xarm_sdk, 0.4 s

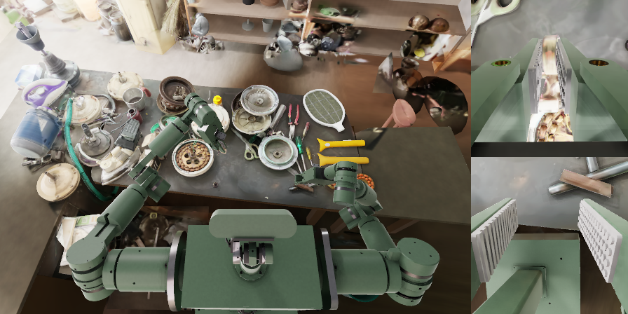R 363 -228 192, 27 15 -95, -4 -98 -17, 48. L 543 105 161, 3 -24 -97, -90 42 -13, 11. Camera -94 17 1238, 48 3 -88, 1 -100 -2
right.set_servo_cartesian([362.9, -227.8, 192.2, -169.9, -15.0, -5.2])
right.set_gripper_position(481)
left.set_servo_cartesian([543.3, 104.8, 160.7, -172.5, -12.0, -116.4])
left.set_gripper_position(108)

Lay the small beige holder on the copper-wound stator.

right.set_servo_cartesian([362.9, -227.7, 192.3, -169.8, -15.0, -5.2])
right.set_gripper_position(493)
left.set_servo_cartesian([516.9, 201.5, 192.5, -178.0, -11.6, -118.8])
left.set_gripper_position(0)
